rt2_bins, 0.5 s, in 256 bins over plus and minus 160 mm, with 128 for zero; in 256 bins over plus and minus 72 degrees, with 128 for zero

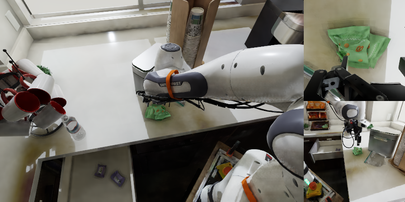R 455 -164 104, 10 9 -99, 66 74 14, 84. Camera 183 229 789, 36 -47 -81, -81 -59 -1

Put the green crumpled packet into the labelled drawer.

0 124 115 115 128 128 129 12
